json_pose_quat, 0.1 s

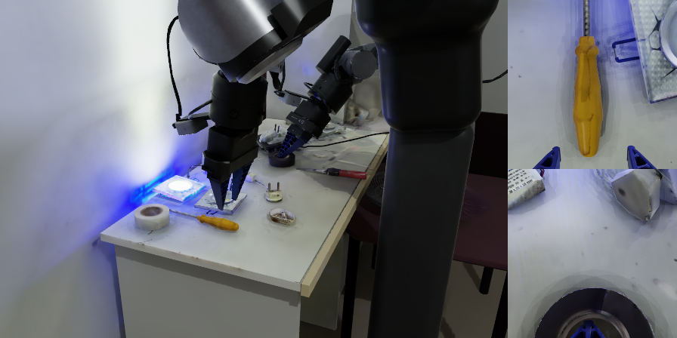R 282 -134 20, 49 53 -69, 74 -67 0, 0. L 256 207 61, 20 -6 -98, -14 -99 3, 41. Camera -98 907 444, 37 -85 -38, -92 -40 0
{"right": {"position": [0.282, -0.134, 0.020], "rotation": [0.159, -0.842, -0.371, -0.359], "gripper": 0.000}, "left": {"position": [0.256, 0.207, 0.061], "rotation": [0.024, 0.992, -0.069, 0.103], "gripper": 0.041}}

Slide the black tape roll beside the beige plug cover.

{"right": {"position": [0.283, -0.105, 0.022], "rotation": [0.174, -0.828, -0.397, -0.356]}, "left": {"gripper": 0.042}}
